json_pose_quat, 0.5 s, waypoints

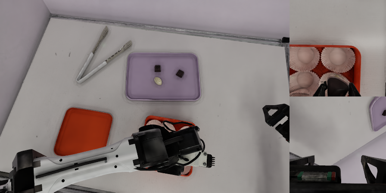R 345 -376 175, 65 13 -75, 33 84 43, 90. L 189 -102 111, 0 -37 -93, -100 3 -1, 27. Camera 131 -14 758, 36 7 -93, 15 -99 -1
{"right": {"position": [0.345, -0.376, 0.175], "rotation": [0.319, 0.238, 0.904, 0.153], "gripper": 0.090}, "left": {"position": [0.189, -0.102, 0.111], "rotation": [0.134, 0.685, -0.703, 0.135], "gripper": 0.027}}

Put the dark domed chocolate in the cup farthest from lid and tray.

{"left": {"position": [0.192, -0.124, 0.037], "rotation": [0.133, 0.684, -0.704, 0.134], "gripper": 0.017}}
